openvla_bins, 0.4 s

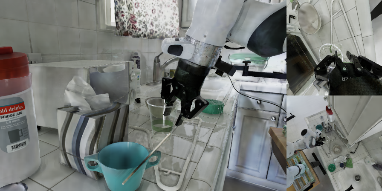R 83 59 524, -24 85 48, 62 51 -60, 39. Camera 257, 2 -97 -24

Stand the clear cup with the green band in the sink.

128 128 128 128 128 128 24
